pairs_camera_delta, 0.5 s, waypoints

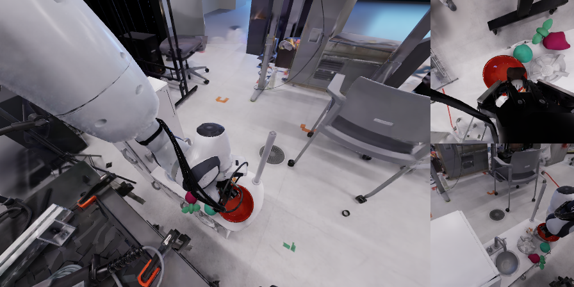R 40 206 601, 15 71 68, -66 -44 61, 32. Camera 719, -5 -63 -77

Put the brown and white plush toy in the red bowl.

position x=+43 y=+47 z=+15 rotation rx=-0.9 ry=+6.5 rz=+6.5 grip=-32
